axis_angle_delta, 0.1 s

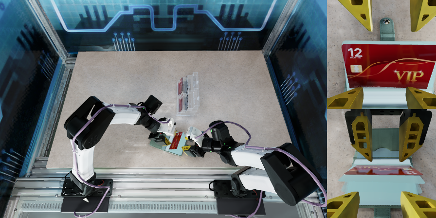R 183 -99 45, 27 79 -54, 95 -33 0, 41. L 216 -31 24, -25 -69 -68, -94 33 1, 44. Camera -169 -12 933, 51 1 -86, 1 -100 -1

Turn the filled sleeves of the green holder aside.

right position: 0.4 0.1 -0.2; rotation: -0.50 0.12 -0.86 0.9; gripper: 4.2
left position: 0.0 0.0 0.0; gripper: 4.4
